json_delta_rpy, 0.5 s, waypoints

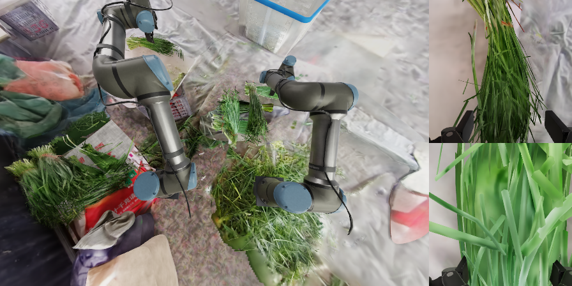R 827 -419 24, 0 0 -100, -100 10 0, 87. L 929 481 387, 37 25 -90, 92 -21 32, 87. Camera 51 9 946, 28 4 -96, 7 -100 -2

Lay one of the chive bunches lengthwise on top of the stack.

{"right": {"position": {"x": 0.9, "y": -0.1, "z": -3.3}, "rotation": {"roll": 0.0, "pitch": -0.1, "yaw": 0.1}, "grip": 1.00}, "left": {"position": {"x": 0.0, "y": -0.2, "z": -0.2}}}
